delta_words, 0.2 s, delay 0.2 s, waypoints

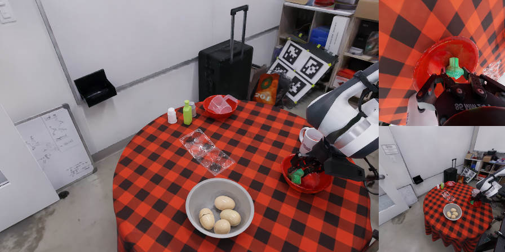R 345 688 572, -41 90 15, -91 -41 -7, 53. Camera 721, -3 63 78, 100 4 0

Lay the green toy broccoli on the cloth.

R left 10 up 70 near 40 ccw 8 close 40
